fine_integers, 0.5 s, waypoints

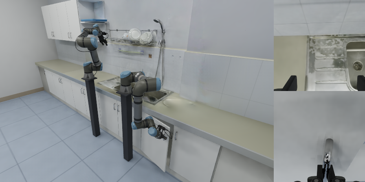R 50 -874 523, 75 -1 -66, -2 -100 0, 10. L 380 439 1341, 48 0 -88, -1 -100 0, 87. Camera -1088 -1492 1600, 69 61 -39, 66 -75 0
5049,-87379,52294,28619,-246,12849,1018,37980,43885,134136,-30416,140,-7793,8715

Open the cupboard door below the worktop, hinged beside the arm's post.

1694,-86432,52294,28289,-1491,12581,0,37981,43885,134140,-30416,140,-7794,8717
